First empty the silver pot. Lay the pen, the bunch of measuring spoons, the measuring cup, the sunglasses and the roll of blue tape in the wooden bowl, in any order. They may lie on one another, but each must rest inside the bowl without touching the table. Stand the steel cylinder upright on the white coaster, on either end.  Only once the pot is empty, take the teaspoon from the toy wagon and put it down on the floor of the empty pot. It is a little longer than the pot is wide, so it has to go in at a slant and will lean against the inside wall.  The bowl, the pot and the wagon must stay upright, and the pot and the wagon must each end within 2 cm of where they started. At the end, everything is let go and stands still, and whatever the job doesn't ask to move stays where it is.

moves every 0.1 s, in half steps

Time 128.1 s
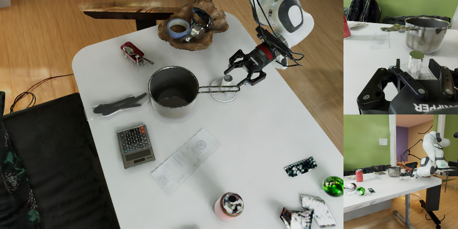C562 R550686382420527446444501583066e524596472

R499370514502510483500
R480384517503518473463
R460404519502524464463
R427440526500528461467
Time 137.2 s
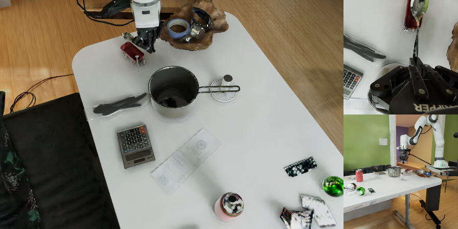C562 R478670402500600501565499576011e459532492

R498490504
R499490505
R499490505
R499490505
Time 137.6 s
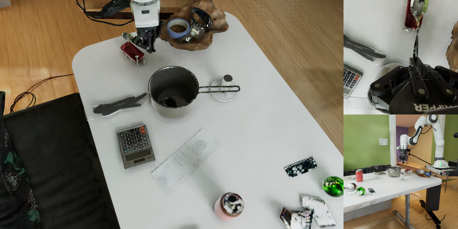C562 R478670401501600501564499577011e459532493

R499492505
R499496505
R499500505
R499502505
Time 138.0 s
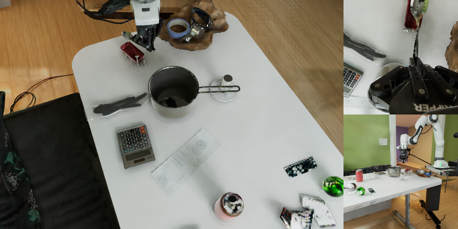C562 R478669402500600501564499577011e460531494

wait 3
R500500496
R502500496
R502500496
R502500496
R502500496
R500500496
R500500496
R500500496
R500500496
R500500496
R512478481494500494490
